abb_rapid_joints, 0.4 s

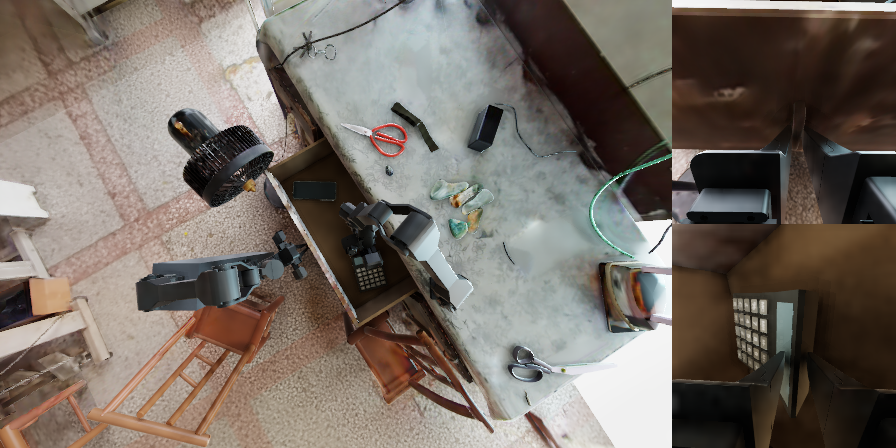R joints 49 143 60 -37 -22 -61, 90 -202 85, -58 -10 -81, 78 22 -58, 16. L joints -80 155 37 83 -18 -12, 118 27 90, 43 -72 -54, -85 -52 1, 6. Camera 133 -78 937, 8 -1 -100, 1 -100 1
T_ROB_R: MoveAbsJ [48.9,142.8,60.2,-36.5,-21.7,-61.2], vmax, fine, tool0;
T_ROB_R: g_MoveTo 16.0;
T_ROB_L: MoveAbsJ [-79.8,154.6,36.9,83.1,-17.5,-12.4], vmax, fine, tool0;
T_ROB_L: g_MoveTo 6.4;

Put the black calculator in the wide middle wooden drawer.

T_ROB_R: MoveAbsJ [48.8,146.5,61.7,-34.4,-21.7,-61.5], vmax, fine, tool0;
T_ROB_R: g_MoveTo 0.0;
T_ROB_L: MoveAbsJ [-79.7,154.7,36.8,82.8,-17.3,-12.4], vmax, fine, tool0;
T_ROB_L: g_MoveTo 0.0;
